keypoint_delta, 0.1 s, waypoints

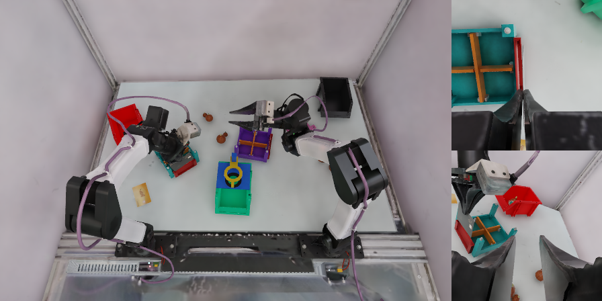R 5 706 528, -99 -11 5, 10 -46 88, 26. L -184 850 460, 45 85 27, 55 -3 -83, 0. Camera 968, -2 87 50, 100 3 0

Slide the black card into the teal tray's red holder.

R500499499499503499501498507 L502508504491501511496500503
